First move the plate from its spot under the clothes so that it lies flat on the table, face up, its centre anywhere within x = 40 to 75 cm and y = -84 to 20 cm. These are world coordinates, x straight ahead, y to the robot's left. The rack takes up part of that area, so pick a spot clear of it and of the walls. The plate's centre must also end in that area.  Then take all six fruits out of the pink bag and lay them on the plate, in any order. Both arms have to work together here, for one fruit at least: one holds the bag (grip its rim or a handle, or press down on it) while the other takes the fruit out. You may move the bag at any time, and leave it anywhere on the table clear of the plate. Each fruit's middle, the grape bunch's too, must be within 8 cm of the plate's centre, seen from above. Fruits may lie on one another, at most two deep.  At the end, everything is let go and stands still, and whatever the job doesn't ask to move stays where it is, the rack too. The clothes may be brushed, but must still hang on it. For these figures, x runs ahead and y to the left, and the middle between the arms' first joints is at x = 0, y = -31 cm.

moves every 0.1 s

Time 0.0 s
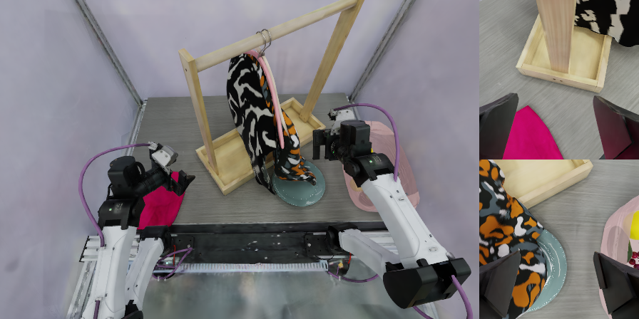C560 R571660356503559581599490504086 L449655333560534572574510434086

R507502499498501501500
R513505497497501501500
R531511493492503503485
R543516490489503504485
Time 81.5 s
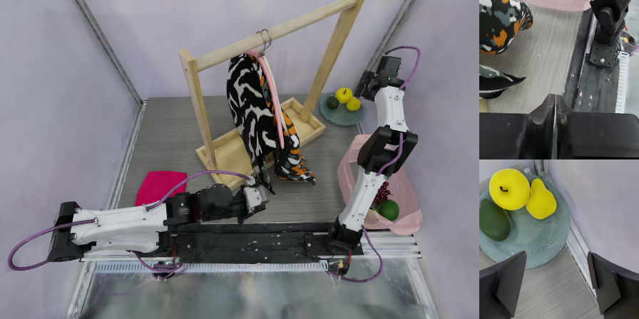C560 R634668423543561566587493451072 L514659299591535523523503403000

R488481414479509511506
R487484411478510511500
R486493408477510511500
R484502406476510512500
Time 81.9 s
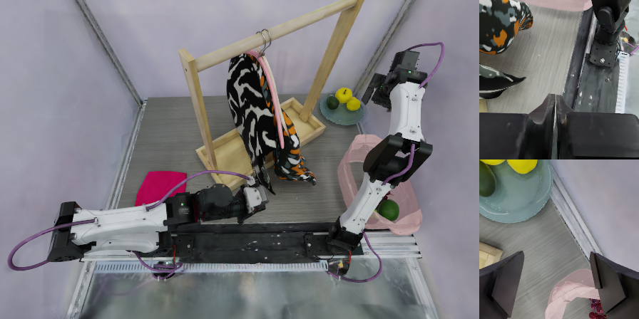C560 R631659398540576551583493445078 L514659299591535523523503403000

R484515404475510512500
R484520404475510512500
R484520406476510512500
R483517409477510512500
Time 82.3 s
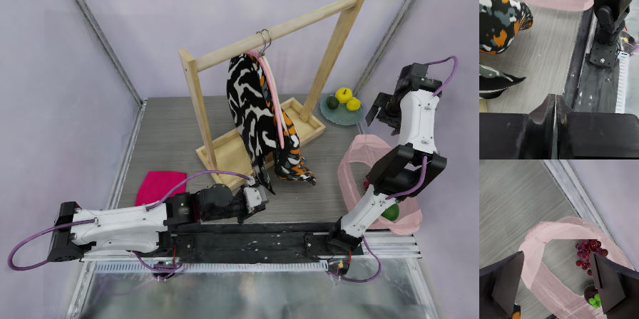C560 R627662371535589530579489440078 L514659299591535523523503403000

R483515410478510512500
R481516410478509512500
R480516409478509513500
R479516409478508513500
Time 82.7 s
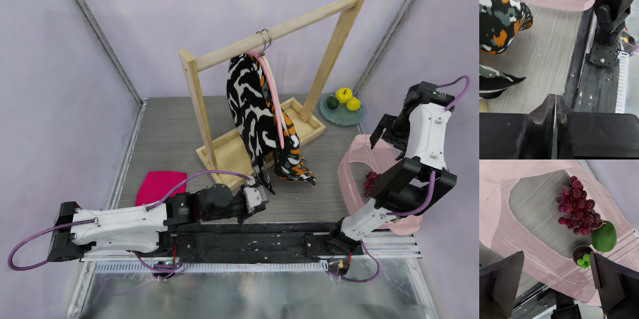C560 R624665346529595512574486434078 L514659299591535523523503403000

R479514411478508513500
R479514413478507513500
R480512423480505512500
R481511431481503511500
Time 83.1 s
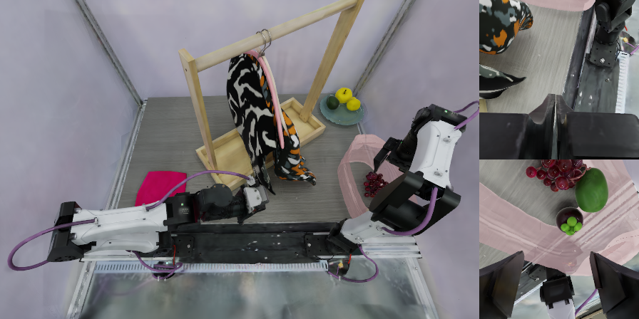C560 R620668324520598495568482429078 L514659299591535523523503403000

R484509448485501510500
R486507460487500508500
R490505473490499506500
R491504481491498505500
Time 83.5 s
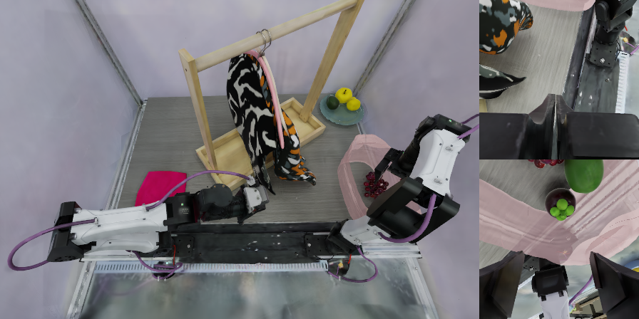C560 R618669316516598489567481428078 L514659299591535523523503403000

R492504484492498505500
R492504485492498505500
R492504485492498504500
R492504485492498504500
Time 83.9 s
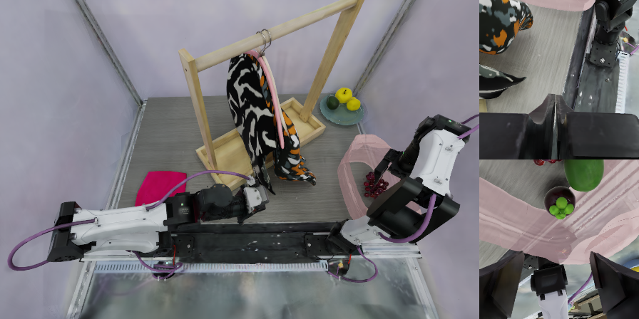C560 R617669315515598488568481429078 L514659299591535523523503403000

R493503486493499504500
R496501491495499502500
R498500495
R500500498
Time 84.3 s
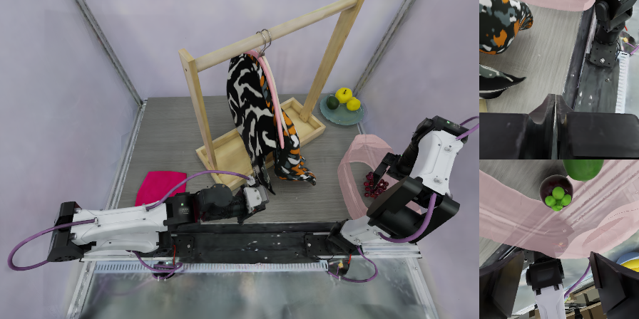C560 R616670312513598483569479431078 L514659299591535523523503403000

hold
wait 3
R501507500500501501500
R501514499
R503531496498502503500
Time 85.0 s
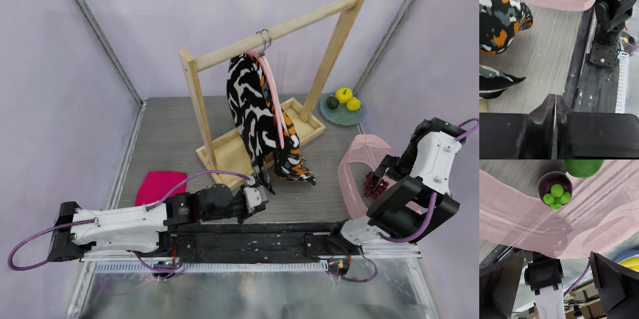C560 R615672310511597480569478431078 L514659299591535523523503403000

R505545496498503503500
R508556496500503501500
R510562498
R512562500504500498500
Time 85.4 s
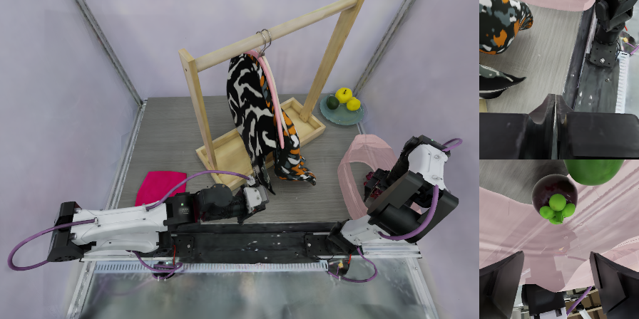C560 R614685305506597475568478430078 L514659299591535523523503403000

R514559501505500497500
R514550503505499496500
R513542503505499496500
R511531504505499496500
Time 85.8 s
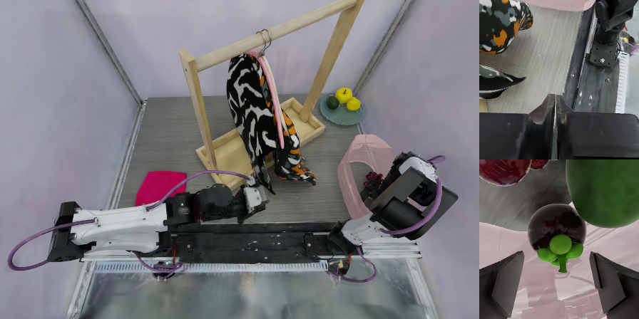C560 R615702302505597476568479430078 L514659299591535523523503403000

R510525503505499496500
R508518503504500497500
R507514503503500497500
R506509504502500498500
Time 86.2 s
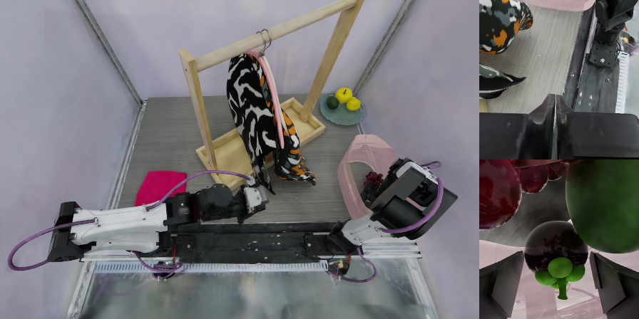C560 R616707302508597478568479430078 L514659299591535523523503403000

R505507504
R504505503
R503504503
R502503502
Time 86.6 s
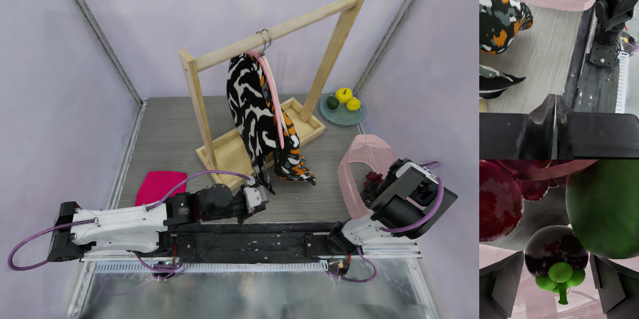C560 R617708302508597479568479430078 L514659299591535523523503403000

R502503502
R502503502501500500460
R501502501501500500460
R501501501501500500460
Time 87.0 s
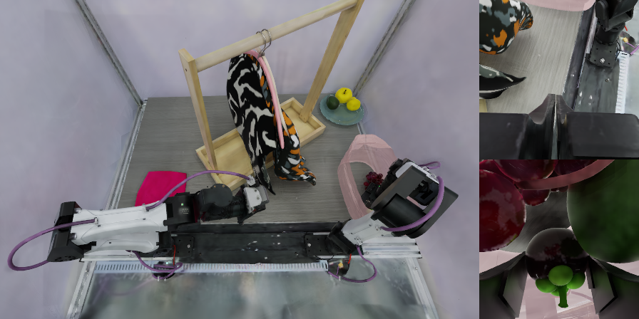C560 R617708303508597479568479430064 L514659299591535523523503403000

R500501500500500500460
R500501500500500500460
R500501500500500500460
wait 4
R500496502
R500492503
R501479507
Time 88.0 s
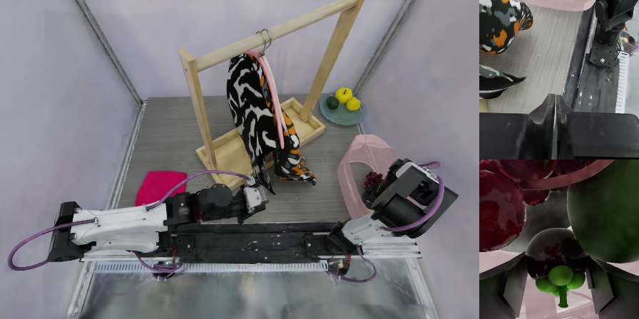C560 R617708303508597479568479430064 L514659299591535523523503403000

R502467512
R502451516501501499490
R499441517502501498490
R493435514502501498490
